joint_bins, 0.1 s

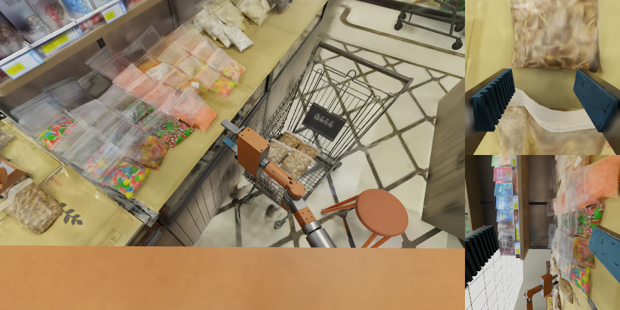R joints 105 -94 -112 -70 103 23 -12, 517 24 215, 70 71 0, 1 0 -100, 88. L joints -84 -66 70 -99 -2 77 -45, 371 798 78, 28 46 -84, 86 -51 0, 57. Torso joints 327. Base. Camera 63 0 802, 53 0 -85, 1 -100 0

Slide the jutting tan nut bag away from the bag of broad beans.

128 128 128 128 128 128 128 255 128 128 128 128 128 128 128 162 128 128 128 128
